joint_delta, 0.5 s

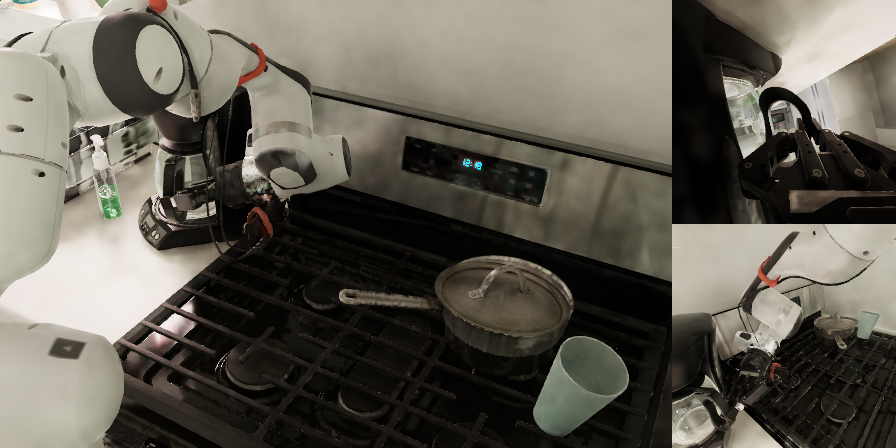R joints 26 43 -25 -97 79 85 -129, 557 296 132, -32 88 -35, -94 -25 22, 16. Camera -208 -478 778, 72 41 -55, 49 -87 0

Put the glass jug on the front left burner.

R514478502477505520480484
